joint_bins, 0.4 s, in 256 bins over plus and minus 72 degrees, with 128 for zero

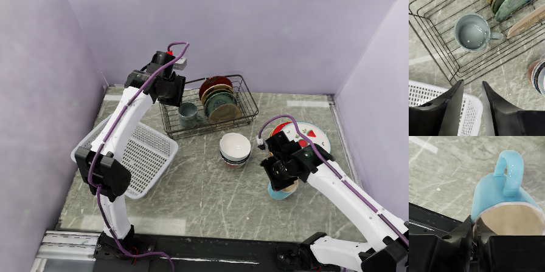R joints 32 73 64 -65 1 5, 193 -185 150, 25 13 -96, 46 -89 0, 6. L joints -18 110 119 -58 -1 -5, 453 158 254, 63 -19 -75, -24 -97 5, 28. Camera -122 24 903, 55 3 -83, 5 -100 -1

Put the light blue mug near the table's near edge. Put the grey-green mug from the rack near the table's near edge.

83 122 128 122 124 111 0 133 150 148 113 156 176 78
